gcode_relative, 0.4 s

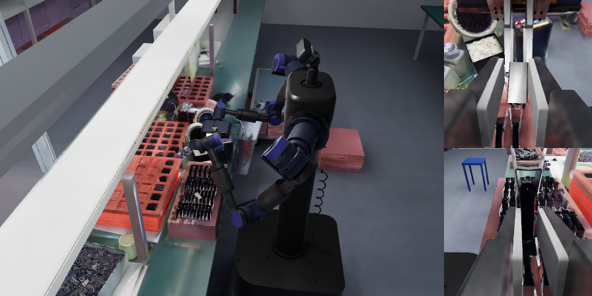R 396 -132 117, 0 96 -27, 100 0 0, 10. L 397 -85 162, 0 -85 -52, -100 1 -1, 15. Camera 108 1551 1277, 12 -82 -56, -99 -14 0

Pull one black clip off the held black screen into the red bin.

T1 G91 G1 X-0.1 Y0.6 Z0.5 A0.0 B0.0 C0.0 S0.0
T2 G91 G1 X0.9 Y0.4 Z12.4 A0.2 B-0.1 C0.4 S0.0
